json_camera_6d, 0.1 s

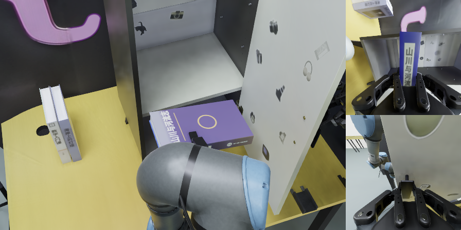R 348 10 960, -79 54 30, -28 -74 61, 33. L 56 71 1149, -23 -69 68, 4 -71 -71, 37. Camera 1307, 0 -63 -77
{"right": {"position": [0.348, 0.010, 0.960], "rotation": [-0.551, -0.395, -0.735, -0.278, -0.744, 0.608], "gripper": 0.033}, "left": {"position": [0.056, 0.071, 1.149], "rotation": [-0.972, 0.139, -0.191, 0.038, -0.708, -0.705], "gripper": 0.037}}

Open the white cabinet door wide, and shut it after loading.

{"right": {"position": [0.353, 0.010, 0.961], "rotation": [-0.548, -0.390, -0.740, -0.292, -0.740, 0.606], "gripper": 0.000}, "left": {"position": [0.058, 0.069, 1.151], "rotation": [-0.974, 0.140, -0.177, 0.030, -0.696, -0.717], "gripper": 0.000}}
